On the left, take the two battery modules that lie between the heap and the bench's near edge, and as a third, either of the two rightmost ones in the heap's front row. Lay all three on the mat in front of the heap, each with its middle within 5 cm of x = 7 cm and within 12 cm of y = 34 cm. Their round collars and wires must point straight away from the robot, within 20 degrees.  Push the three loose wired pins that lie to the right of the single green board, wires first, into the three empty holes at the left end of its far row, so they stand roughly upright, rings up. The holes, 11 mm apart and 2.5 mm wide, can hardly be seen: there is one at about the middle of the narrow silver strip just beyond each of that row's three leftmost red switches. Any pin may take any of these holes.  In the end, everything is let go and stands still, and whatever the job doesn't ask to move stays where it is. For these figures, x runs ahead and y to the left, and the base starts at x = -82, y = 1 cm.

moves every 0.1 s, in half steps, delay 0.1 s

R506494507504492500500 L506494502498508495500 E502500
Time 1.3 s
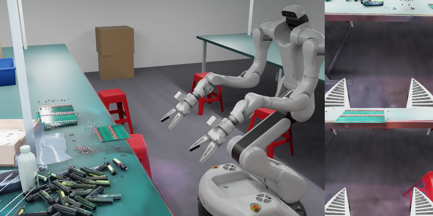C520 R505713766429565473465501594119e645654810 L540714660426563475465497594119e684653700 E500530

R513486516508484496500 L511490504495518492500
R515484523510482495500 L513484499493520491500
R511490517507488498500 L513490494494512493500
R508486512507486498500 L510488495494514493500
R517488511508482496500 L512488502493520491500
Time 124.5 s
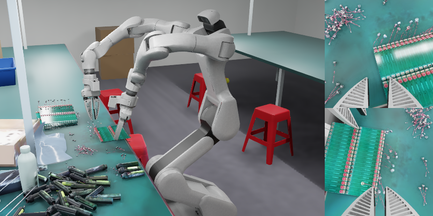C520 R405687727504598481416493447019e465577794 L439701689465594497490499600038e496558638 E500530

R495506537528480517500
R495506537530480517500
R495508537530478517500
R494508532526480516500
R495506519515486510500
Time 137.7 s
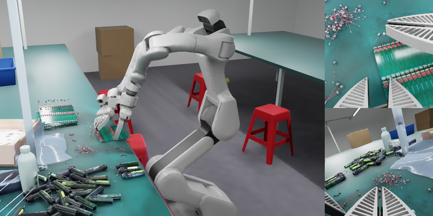C520 R415688694484524404408530523006e483612804 L439701689465594497490499600038e496558638 E500530

R500502500
R500506500
R500508500
R500508500
R500504500
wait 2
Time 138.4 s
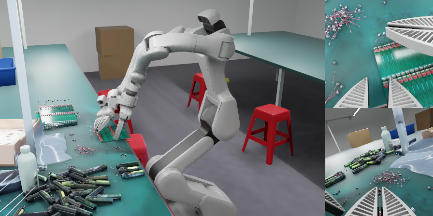C520 R415690694484524404407530523006e483613803 L439701689465594497490499600038e496558638 E500530

hold
R498500499500500500514
R498500499500500500511
R500500500500500500508
hold
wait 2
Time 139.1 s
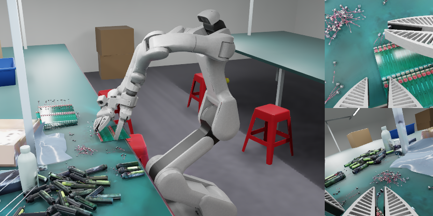C520 R415690694484524404407530523015e483613804 L439701689465594497490499600038e496558638 E500530

R500496511 L500492500
R502492522 L500484500
R504488529 L500480500
R502490524 L503484499
R501486522500500500515 L503486499
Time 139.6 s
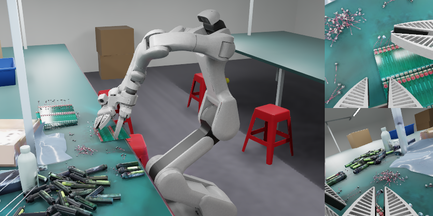C520 R416689698484524404408530523015e485611806 L439698689465594497490499600038e496557638 E500530

R503482520500500500515 L502486501
R502480522500500500508 L502486501
R503482520 L503488499
R504484518 L503488499
R505488515 L504490501
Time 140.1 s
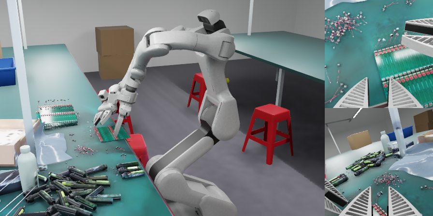C520 R416684703483523404408531524029e487608809 L438695689465594497490499600038e497554637 E500530

R504488512 L504492501
R504488512 L504492500
R504488512 L503492499
R503490510 L502494501
R504490508 L502494501
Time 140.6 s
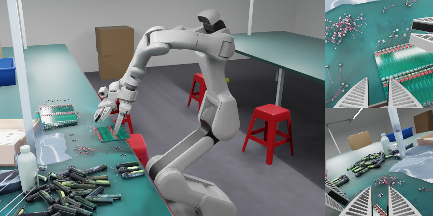C520 R415680705483523404408531524029e488605811 L439693689465594497490499600038e497553637 E500530

R504492508 L502494501
R504492508 L503496499
R506494507 L504496500
R506494507 L504496501
R504494506 L502496501
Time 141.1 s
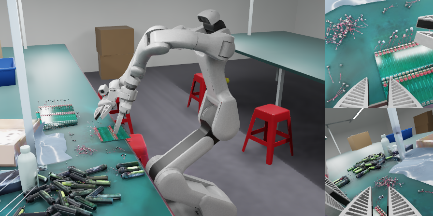C520 R416678707483523404408531524029e489604813 L439692689465594497490499600038e497552636 E500530

R504494508 L502496501
R504494508 L502494501
R504494506e497484503 L503494499
R504494506e495484502 L503496499
R490474498 L504496500
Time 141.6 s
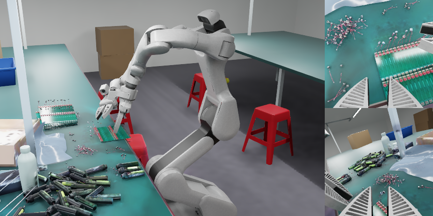C520 R417677709484524404408531524029e490602813 L438691689465594497490499600038e498552636 E500530

R496482500 L504496501
R500494504 L504496501
R503500503
hold
hold
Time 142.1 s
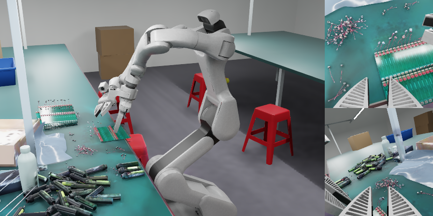C520 R416675709484523404408531523029e490601814 L439691689465594497490499600038e498551636 E500530

hold
hold
hold
hold
hold
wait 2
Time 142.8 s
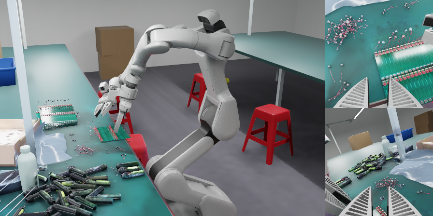C520 R416675709484524404408531523029e490601814 L439691689465594497490499600038e498551636 E500530

hold
hold
hold
hold
hold
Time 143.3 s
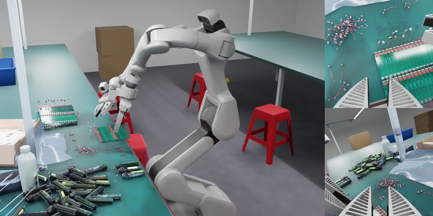C520 R416675709484524404408531523029e490601814 L439691689465594497490499600038e498551636 E500530

hold
hold
hold
hold
hold
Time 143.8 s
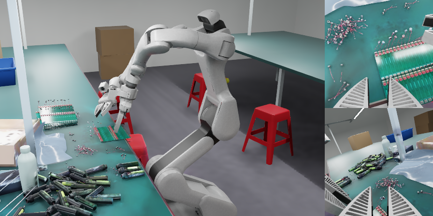C520 R416675709484524404408531523029e490601814 L439691689465594497490499600038e498551636 E500530

done
